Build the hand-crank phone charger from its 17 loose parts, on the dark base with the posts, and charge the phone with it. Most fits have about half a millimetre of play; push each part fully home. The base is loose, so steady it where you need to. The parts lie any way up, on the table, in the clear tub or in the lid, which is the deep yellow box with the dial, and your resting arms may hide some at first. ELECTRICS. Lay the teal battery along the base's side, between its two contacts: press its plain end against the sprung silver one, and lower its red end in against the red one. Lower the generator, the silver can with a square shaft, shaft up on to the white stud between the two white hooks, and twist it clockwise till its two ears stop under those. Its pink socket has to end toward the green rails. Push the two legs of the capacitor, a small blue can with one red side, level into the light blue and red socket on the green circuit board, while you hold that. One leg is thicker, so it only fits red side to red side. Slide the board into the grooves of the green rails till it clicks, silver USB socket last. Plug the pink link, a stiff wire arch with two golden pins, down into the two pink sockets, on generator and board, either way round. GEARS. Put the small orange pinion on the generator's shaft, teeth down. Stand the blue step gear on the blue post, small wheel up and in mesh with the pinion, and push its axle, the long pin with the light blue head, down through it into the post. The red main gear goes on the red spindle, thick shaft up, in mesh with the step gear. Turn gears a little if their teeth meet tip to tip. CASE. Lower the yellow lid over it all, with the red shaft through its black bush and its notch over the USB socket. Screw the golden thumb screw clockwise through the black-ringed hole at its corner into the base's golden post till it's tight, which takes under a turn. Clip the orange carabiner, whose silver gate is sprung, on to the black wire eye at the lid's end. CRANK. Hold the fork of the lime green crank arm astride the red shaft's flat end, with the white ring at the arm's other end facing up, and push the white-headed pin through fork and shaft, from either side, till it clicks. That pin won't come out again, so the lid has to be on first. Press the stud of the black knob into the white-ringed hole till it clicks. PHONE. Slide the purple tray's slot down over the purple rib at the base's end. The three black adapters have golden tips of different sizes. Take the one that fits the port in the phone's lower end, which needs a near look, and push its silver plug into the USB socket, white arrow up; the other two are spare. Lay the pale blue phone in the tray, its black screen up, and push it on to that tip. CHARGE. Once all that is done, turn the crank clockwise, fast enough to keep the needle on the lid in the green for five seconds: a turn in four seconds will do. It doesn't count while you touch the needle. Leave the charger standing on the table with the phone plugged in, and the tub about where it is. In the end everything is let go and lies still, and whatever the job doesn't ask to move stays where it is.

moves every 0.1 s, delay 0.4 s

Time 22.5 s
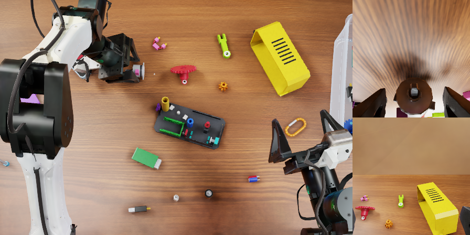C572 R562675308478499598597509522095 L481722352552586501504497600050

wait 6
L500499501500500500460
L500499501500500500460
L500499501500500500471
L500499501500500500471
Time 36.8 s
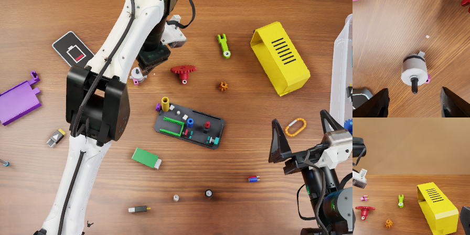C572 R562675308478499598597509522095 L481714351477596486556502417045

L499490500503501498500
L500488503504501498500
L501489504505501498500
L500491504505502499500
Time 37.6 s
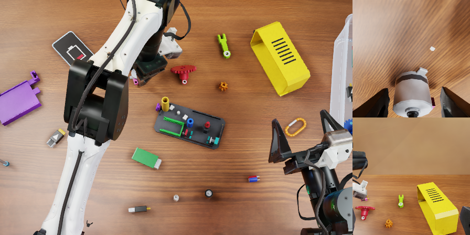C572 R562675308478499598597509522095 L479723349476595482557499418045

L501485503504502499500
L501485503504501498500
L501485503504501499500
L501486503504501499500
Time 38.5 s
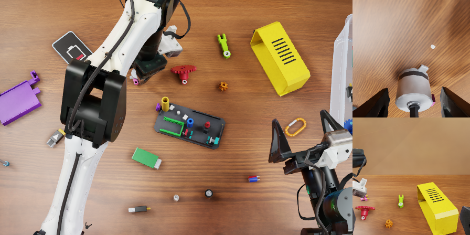C572 R562675308478499598597509522095 L480721350477596486557502418045

hold
hold
hold
L500500501500501500460
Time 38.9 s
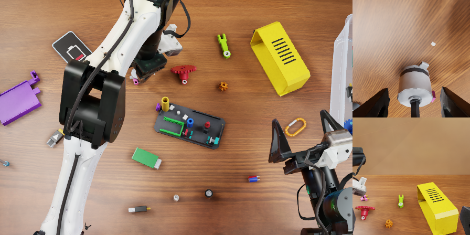C572 R562675308478499598597509522095 L480720350477596487557502418045

L500500500500500500460
L500500500500500500471
L500500500500500500470
L500500500500500500470
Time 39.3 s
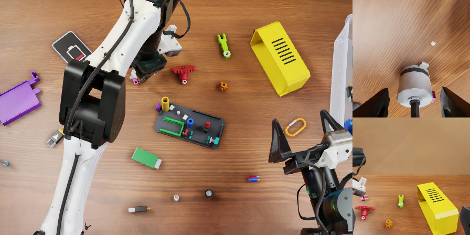C572 R562675308478499598597509522095 L479721350477596487556502417038

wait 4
L502479502502500498490
L503458503505500497490
L502438504511500496490
L502426504516500494490
L502419502519500494490
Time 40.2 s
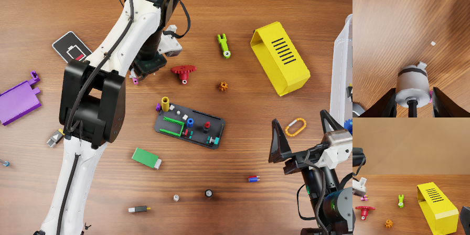C572 R562675308478499598597509522095 L479720350477596487556502417030

L502422499518500494490
L504432492516500495490
L509437487516501495490
L519452477510502496490
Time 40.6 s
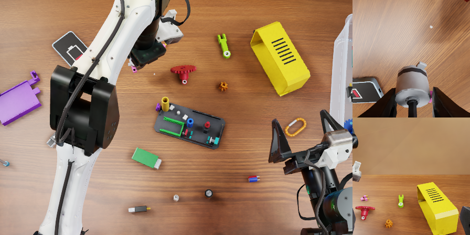C572 R562675308478499598597509522095 L480703351481598498556509418030

L526466472505503496490
L529481469501503496490
L520493477498501497490
L522497476497501497490
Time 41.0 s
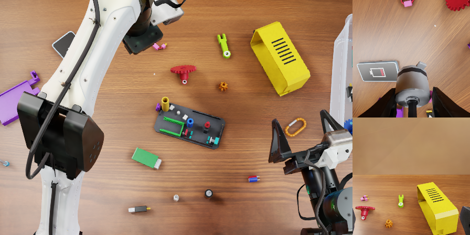C572 R562675308478499598597509522095 L481679350488598518556522420030

L526500472497501496490
L533501466497503495490
L527499474499502495490
L525506477498501496490
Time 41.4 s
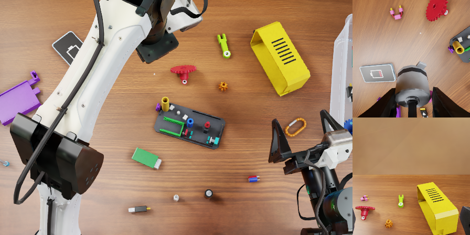C572 R562675308478499598597509522095 L489671343492597523553524418030

L524516477495500497490
L528523473493501498490
L523531479491500500490
L515537485489499503490
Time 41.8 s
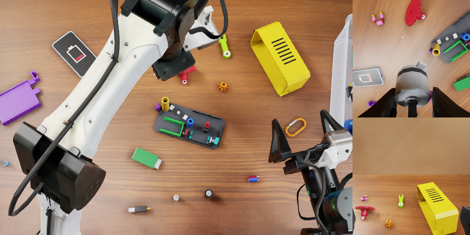C572 R562675308478499598597509522095 L497672334494597522549522415030

L509545491487498506490
L508545493488498506490
L507550494487498507490
L505549495487498506490
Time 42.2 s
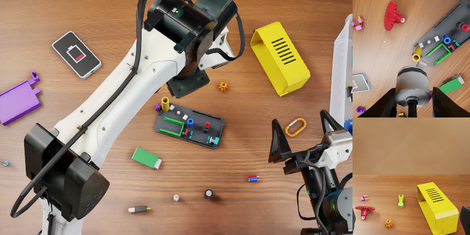C572 R562675308478499598597509522095 L503678328494598517546518413030

L504553497487498507490
L504544497489498505490
L504542498490498505490
L505539499491498504490
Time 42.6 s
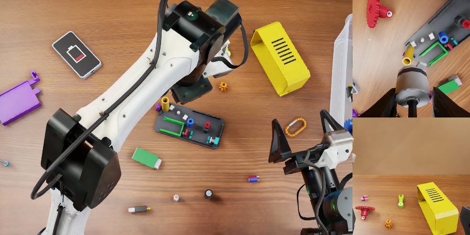C572 R562675308478499598597509522095 L504689327487599507546512412030

L506539500492498503490
L507534502493498502490
L506524502495498501490
L505520501496498500490
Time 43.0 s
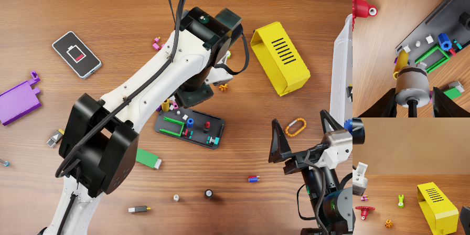C572 R562675308478499598597509522095 L504701326480598498545507411030

L503519500497498500490
L503519499497498500490
L500521497496498501490
L498523494495498502490
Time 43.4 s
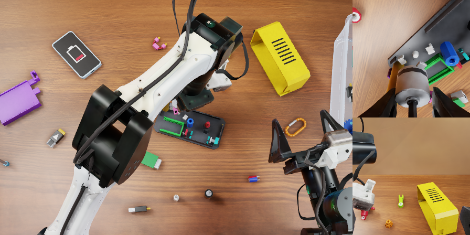C572 R562675308478499598597509522095 L504709326477597492545504411030

L497525493495498502490
L498524493495498502490
L498521494495498502490
L498517495495498502490
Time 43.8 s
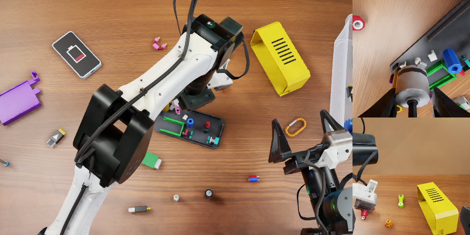C572 R562675308478499598597509522095 L505711328478597494545505411030

L499516495495498502490
L499516495495498501490
L499515495496498501490
L499514495496498501490
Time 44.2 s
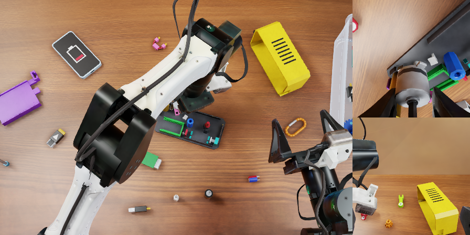C572 R562675308478499598597509522095 L505713327478597494545505411030

L499512495496498501490
L499508497497498501490
L499504498
hold
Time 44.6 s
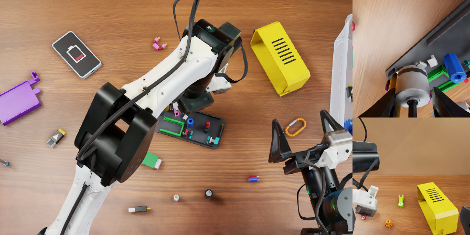C572 R562675308478499598597509522095 L505714327477597492545504411030

hold
hold
L499500500
L498501501
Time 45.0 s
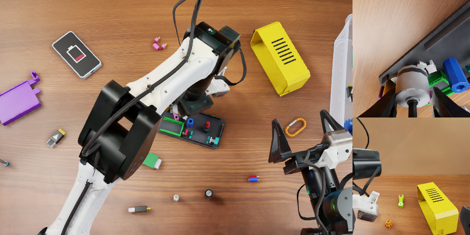C572 R562675308478499598597509522095 L505717326476597489547502412030

L498502500
L498503500
L498503499500499500490
L498503499
L498503499
L498503499
L498503499
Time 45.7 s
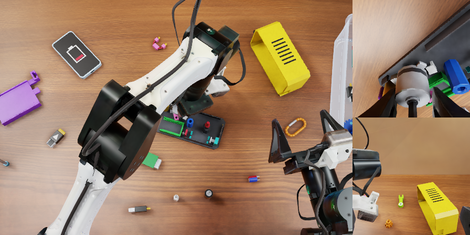C572 R562675308478499598597509522095 L505718326477597489547501412030

L498503499
L498503499
L498503499
L498503499
L498503499
L499501499
L500500500501500500490
L500495499
L499491498500499500490
L499491498
L500492500
L500495500
L500498500
L500500500
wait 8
L499499499
L498498499
L498498499
L498498499
L498498499
L498499499
L499499499
L499499499
L498499499
L498498499
L499500499500498500490
L499501500
L499502500
L499503499
L499503499
L499503499
L499503499
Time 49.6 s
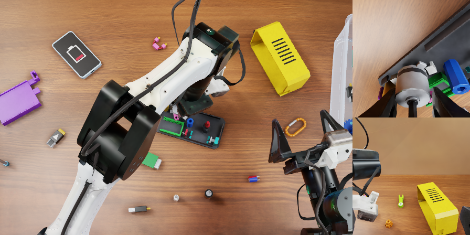C572 R562675308478499598597509522095 L505718326477597489548502412030

L499503499
L499503499
L499503499
L499503499
L499503499
L499505499
L499508499
L499509499
L499511499
L499513498
L499515498498498501490
